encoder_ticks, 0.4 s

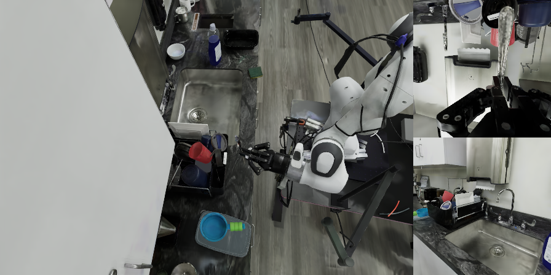R joints 31 -21 33 -156 -91 115 137, 389 281 460, 97 -19 -12, 19 98 0, 12. Camera 352 660 1324, 19 -42 -88, -97 -24 -10
2400,1814,2425,273,1015,3353,3611,12

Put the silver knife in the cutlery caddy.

2379,1916,2434,332,846,3333,3639,0
